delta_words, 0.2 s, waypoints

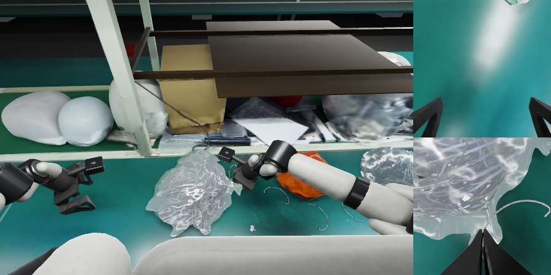R 102 605 386, -35 91 21, 47 -2 88, 1. L -345 554 304, 28 95 14, 43 0 -90, 89. Base. Camera 672, 0 71 70, 100 0 0

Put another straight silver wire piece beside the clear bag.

R right 14 up 3 near 55 tipnear 1 ccw 6 close 1 L right 0
